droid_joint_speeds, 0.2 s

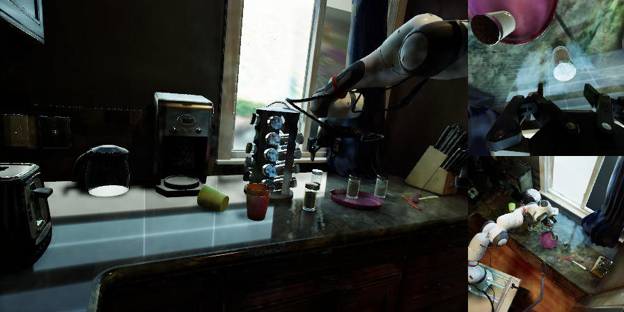R joints -22 48 -9 -70 6 135 0, 729 -389 141, 23 -16 -96, 50 87 -3, 68. Camera 80 583 349, 77 -60 -19, -60 -80 7

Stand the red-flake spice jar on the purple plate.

[0.04, -0.01, -0.06, -0.04, 0.05, 0.04, -0.01, 0.23]
